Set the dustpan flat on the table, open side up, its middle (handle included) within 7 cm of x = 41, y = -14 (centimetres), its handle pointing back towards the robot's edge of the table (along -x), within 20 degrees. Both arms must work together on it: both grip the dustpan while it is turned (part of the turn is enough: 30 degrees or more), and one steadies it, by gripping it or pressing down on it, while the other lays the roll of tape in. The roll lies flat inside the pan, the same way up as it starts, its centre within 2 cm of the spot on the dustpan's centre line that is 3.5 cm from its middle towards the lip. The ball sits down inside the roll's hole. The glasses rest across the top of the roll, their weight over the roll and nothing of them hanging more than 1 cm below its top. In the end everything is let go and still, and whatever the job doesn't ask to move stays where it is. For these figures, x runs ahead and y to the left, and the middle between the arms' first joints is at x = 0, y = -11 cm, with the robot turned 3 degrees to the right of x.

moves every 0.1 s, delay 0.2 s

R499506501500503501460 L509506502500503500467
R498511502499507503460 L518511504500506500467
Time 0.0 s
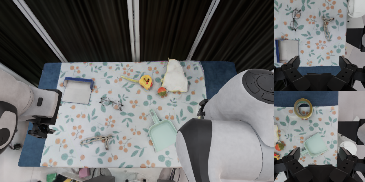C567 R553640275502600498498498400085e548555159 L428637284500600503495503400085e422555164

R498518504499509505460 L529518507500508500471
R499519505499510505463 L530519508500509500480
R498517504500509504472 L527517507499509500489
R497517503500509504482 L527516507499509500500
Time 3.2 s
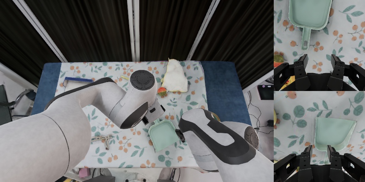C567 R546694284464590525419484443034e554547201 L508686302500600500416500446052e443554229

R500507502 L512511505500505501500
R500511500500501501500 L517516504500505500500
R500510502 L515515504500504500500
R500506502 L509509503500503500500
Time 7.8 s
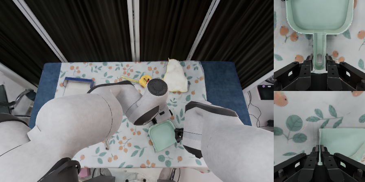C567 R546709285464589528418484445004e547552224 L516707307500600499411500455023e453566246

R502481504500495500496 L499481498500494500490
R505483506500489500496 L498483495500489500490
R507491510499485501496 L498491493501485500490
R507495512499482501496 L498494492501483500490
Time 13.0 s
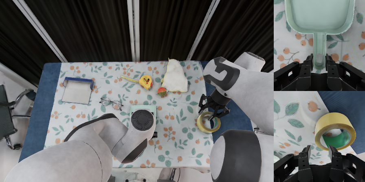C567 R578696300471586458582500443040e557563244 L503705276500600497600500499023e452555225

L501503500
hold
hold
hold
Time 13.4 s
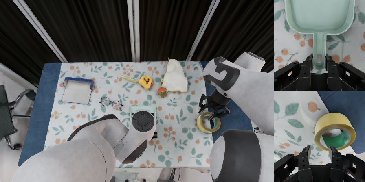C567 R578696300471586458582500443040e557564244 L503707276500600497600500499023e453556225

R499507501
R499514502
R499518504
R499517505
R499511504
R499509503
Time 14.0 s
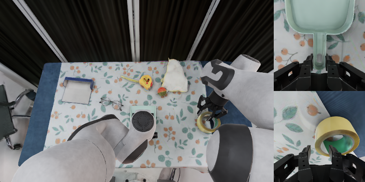C567 R578702301472586458582499443040e557566247 L503707276500600497600500499023e453556225

R499505502501500500460
R499502501501500500460
R499499500501500501464
R499499500501500501473
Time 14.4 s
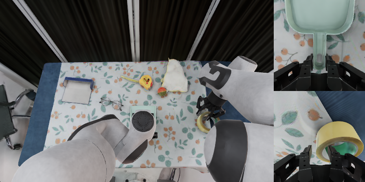C567 R578704302472586458582499443027e557568249 L503707276500600497600500499023e453556225

R499500500500500500482
R499500500500500500483
R499500500500500500483
hold
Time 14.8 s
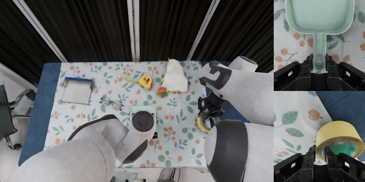C567 R578704302472586458582500443017e557568249 L503707276500600497600500499023e453556225

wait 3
R500491500
R500483500
R494472500
R489467500
R490479500
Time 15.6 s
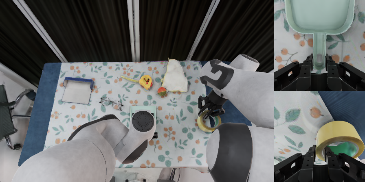C567 R577698302471586459582501443017e557565246 L503707276500600497600500499023e453556225

R482489502
R474497502
R466493504
R466493505
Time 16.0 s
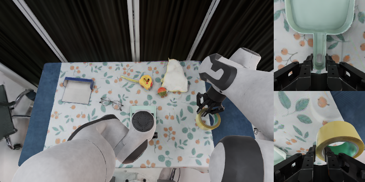C567 R569692303471586458582500443017e555561241 L503707276500600497600500499023e453556225

R469497504
R468502504
R466501505
R466499505
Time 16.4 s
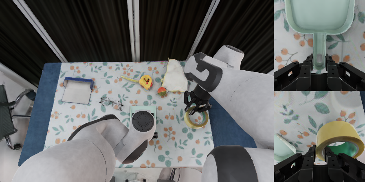C567 R554690304471586458582500443017e551560239 L503707276500600497600500499023e453556225

R468498505
R468499504
R467500504
R467500505
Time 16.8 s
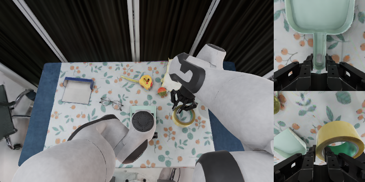C567 R540690306471586459582500443017e547560239 L503707276500600497600500499023e453556225

R467500506
R467500506
R468500506
R467500506
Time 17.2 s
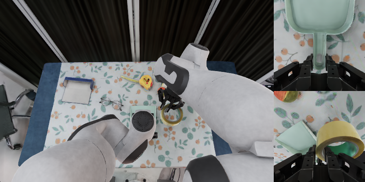C567 R526690308471586459582500443017e544560240 L503707276500600497600500499023e453556225

R466499506
R467500506
R467502506
R467503506
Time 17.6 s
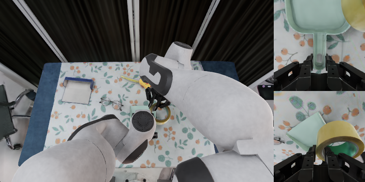C567 R511690309472586459582500443017e540562241 L503707276500600497600500499023e453556225

R468503506
R481501504
R489507503
R491512503
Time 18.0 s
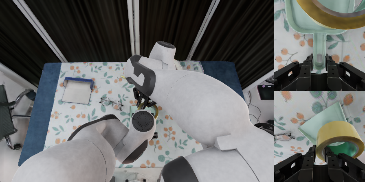C567 R499691311472587459582500443017e537564243 L503707276500600497600500499023e453556225

R486515503
R486512503
R492506503
R497505502
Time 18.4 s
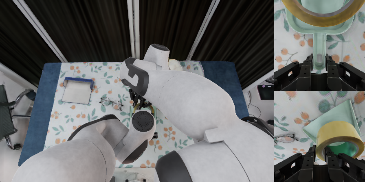C567 R495696311472586459582500443017e535566246 L503707276500600497600500499023e453556225

R499507501
R500508501
R500508501
R499507501
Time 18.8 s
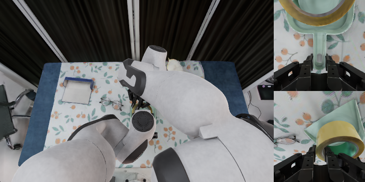C567 R494699311472586459582500443017e534568247 L503707276500600497600500499023e453556225

R499506501
R499504501
hold
hold
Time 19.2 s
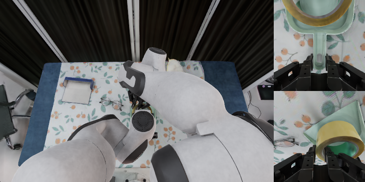C567 R494701311472587459582500443017e534569248 L503707276500600497600500499023e453556225

hold
R501503501
R501507501
R502508501
R501507501
R500502500500500500519
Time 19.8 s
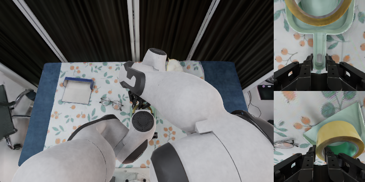C567 R494703311472586458582500443017e534570249 L503707276500600497600500499023e453556225

R500500500500500500519
R500500500500500500519
R500500500500500500510
R501497502
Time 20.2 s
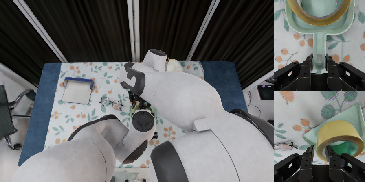C567 R495704312471586458582500443035e534570250 L503707276500600497600500499023e453556225

R502494503
R504489505 L500500500500500500529
R505487505 L500500500500500500529
R506485506 L500492500500500500522
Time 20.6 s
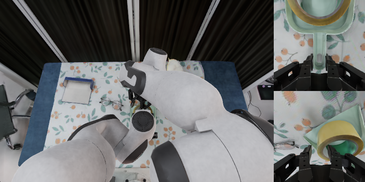C567 R495701313471586459582500443036e534570249 L503707276500600497600500499023e452556225

R506485506 L500483500500500500514
R504491504 L495472504499496500505
R502498501 L491468509500493500500
R501502499 L492481507500496500500
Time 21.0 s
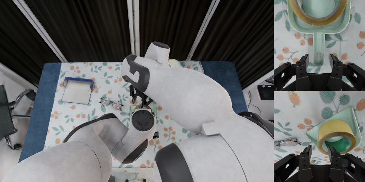C567 R497695315471586459582500443036e535568248 L503701276500600497600500502046e449554223

R501502499 L488492511500492501500
L483498518500485501500
L478496527501483501500
L478498525501483501500
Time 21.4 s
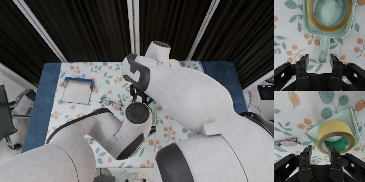C567 R497696315471586458582500443036e535568248 L498695282501600497599500517046e443551220

L480502522500483501500
L480504524500483500500
L480504526501483500500
L481503524501483501500
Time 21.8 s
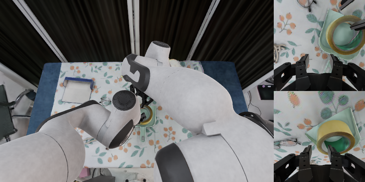C567 R497696315471586458582500443036e535568248 L488694292501600498591500542046e442552222

L481503523500483501500
L479503525500483501500
L479503525500483501500
L480503524500484501500
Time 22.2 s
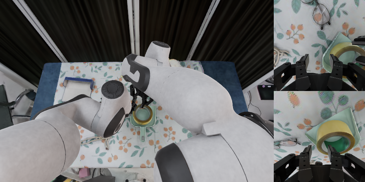C567 R497696315471586458582500443036e535568248 L479695302501600499577500564046e442553226

R506492506502502499500 L481503524500484501500
R512484512503503498500 L480503525500483501500
R522485516506506496530 L480504524500483501500
R527493517508509493530 L480504524500483500500
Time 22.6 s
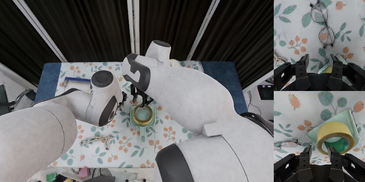C567 R499693318472588462581500441036e536567247 L470696312501600500558500582046e443555231

R530503517510511491526 L481508522500484501500
R528504516510511491517 L483510521500486501500
R528503517509510490508 L491516513500492501500
R530503516508511490500 L496519507500496500500
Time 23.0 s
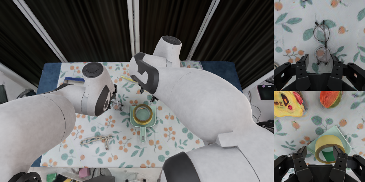C567 R511692326478595478571500429066e538564243 L462699320500600500536500593046e444558236

R529504517508511490500 L500513502
R527504515508510490500 L501504502
R516503509505506493500 L501498502
R511504506503504495500
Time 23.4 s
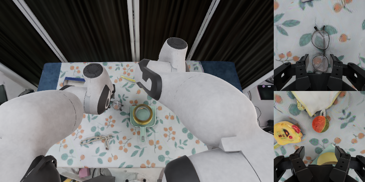C567 R524693334490599493558500419066e538563242 L461704322500600500533500594046e447561240

R512505507503505495500
R515507508503505494500
R510507506502504496500
R505503504
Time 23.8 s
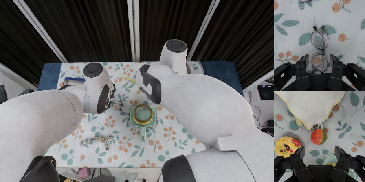C567 R529695336497600498553500415066e537563242 L461704322500600500533500594046e446560240

R503504503
R502506502500500499500
R501509502
R501509502
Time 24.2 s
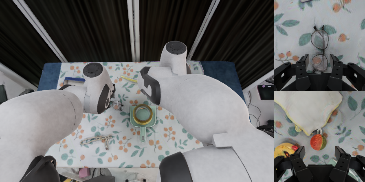C567 R531696337499600499551500414066e536564243 L461704322500600500533500594046e446560240

R501508502500501499500
R501506502
R500503502
hold
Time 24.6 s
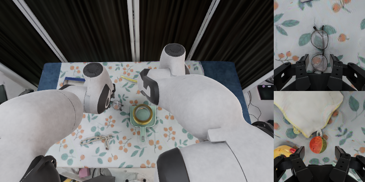C567 R531700338500600500551500414066e535565245 L461704322500600500533500594046e447561240

hold
hold
hold
R500504500 L499503500
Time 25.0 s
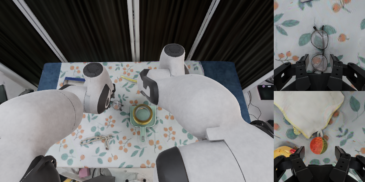C567 R531700338500600500550500414066e535566245 L461704322500600500533500594046e447561241

R499507500 L499505500
R499508501 L498507501
R498505502 L499504501
R499504501 L500504501
R499506501 L500505501
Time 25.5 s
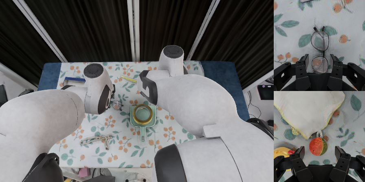C567 R531702338500600499551499414066e535567246 L460706322500600500533500594046e447562242

R498508501 L499508501500501500500
R498506501 L499506501
R498504501 L500504501
R499505501 L500504500
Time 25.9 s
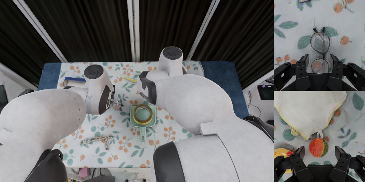C567 R530705338501600499551499414066e534568247 L460708322499600499534501594046e448563243

R499508501 L499507500
R499506501 L500505501
R499505501 L501504501
R499505501 L501505501
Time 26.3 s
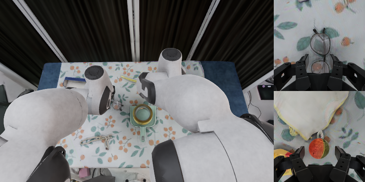C567 R530707338501600499550499414066e534569249 L459710322499600499534501594046e449564244

R500508501 L500508500
R500506501 L500506500
L501502500
L501500500
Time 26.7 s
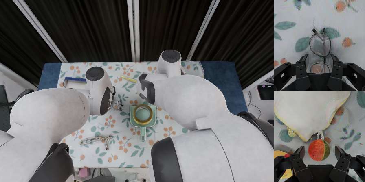C567 R530709338501600499550499414066e534570250 L459713322499600499534501594046e449565246

L501501500
L500502500
L500502500
L500502501
L501501501
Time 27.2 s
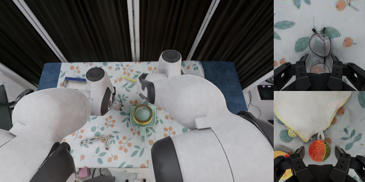C567 R530709338500600500550500414066e534570250 L459713322499600499534501594046e449565246

L501502501
L500502500
L500503500
L500503500
L500504500
L500500500
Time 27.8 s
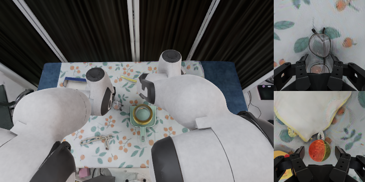C567 R530709338500600500550500414066e534570250 L460713323499600500534500594046e450566246

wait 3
R500500500500500500460 L500499500500500500494
R500500500500500500460 L500499500500500500494
R500500500500500500460 L500499499500500500491
R500500500500500500460 L499499498500500500495
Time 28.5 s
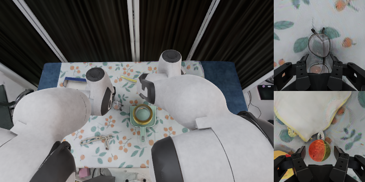C567 R530709338500600500550500414053e534570250 L460713323500600500534500594040e449566246

R500500500500500500460 L499499498500500500492
R500501500500500500461 L499499498500500500495
R500492500500500500461 L499499498500500500467
R500484500500500500461 L500500499500500500470
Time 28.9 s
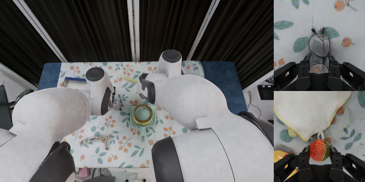C567 R530709338500600500550500414039e534569249 L460713323500600500534500594030e449565246

R499470498 L500495501500500500470
R498464495 L500490501500500500470
R498472495 L500489501
R491482487 L500486500
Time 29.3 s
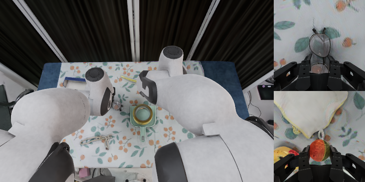C567 R529699338499600500551500414039e535566245 L459711323500600500534500594030e449564245

R485487480 L500483500
R480483476 L501480500
R480487475 L502476499500504500490
R482497474 L502474499500507501490
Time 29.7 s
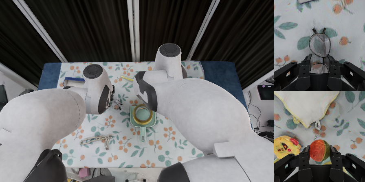C567 R523692331499600500551500414039e536560238 L460705323500600500534500594030e447561241

R480503472 L503471499500507500490
R477500473 L503480498500509500490
R479497473 L503491498500511500490
R480498474 L504497498500511500490
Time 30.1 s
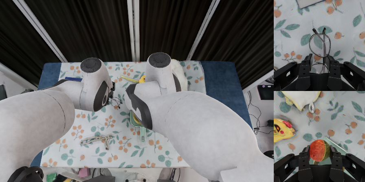C567 R514691319500600499551500414039e535556230 L461694322500600500545500589030e443557236

R488500485 L504496500500506500490
R490503488 L503496500500505500490
R491506489 L503498500500507500490
R488507485 L504499500500507500490
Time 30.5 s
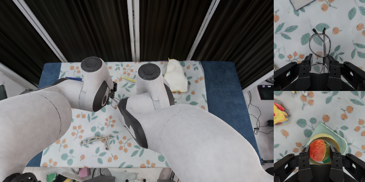C567 R508691311500600499551500414039e535554226 L462694321499600500556501583030e442556234

R490505488 L503499501500505500490
R495502493 L501499501501504500490
R497504497 L501499501500503500490
R498506498 L501499501500503500490
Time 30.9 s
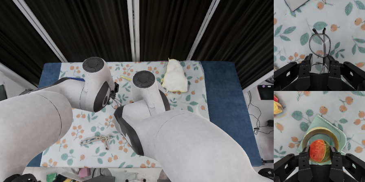C567 R504694306500600499551500414039e534554225 L463694321499600500562501578030e443556234

R500508500 L502498501
R500507500 L502498501501502499490
R499506500 L502499500500503499490
R499506500
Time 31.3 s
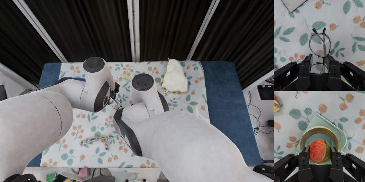C567 R504697306500600500551500414039e533555226 L464694321499600500565501576030e442556234

R499504500
L501499501
L501499501
hold
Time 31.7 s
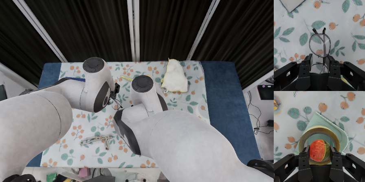C567 R504699305500600500551500414039e532556228 L464694321499600500567501575030e442556234

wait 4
R500501500
R500502500
R500502500500500500523
R500502500500500500523
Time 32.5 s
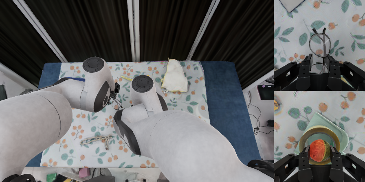C567 R504699305500600500550500414039e532556228 L464694321500600500567500575030e442556234

R500501501501500500523
R500500501501500500516
R500490500500500500507
R501480500
